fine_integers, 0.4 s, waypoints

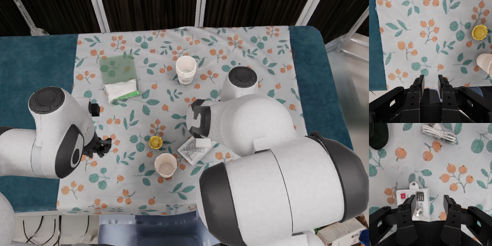R 433 -218 83, 1 -5 -100, -74 -68 2, 45. L 308 191 188, -2 -5 -100, 3 -100 5, 24. Camera 30 -48 1080, 38 -2 -92, -1 -100 2
43330,-21785,8298,28414,-12495,462,4519,30754,19103,18798,30910,467,-283,2359

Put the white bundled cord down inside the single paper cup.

45207,-26921,8439,30919,-4683,197,4515,30754,19105,18798,30912,468,-282,2348
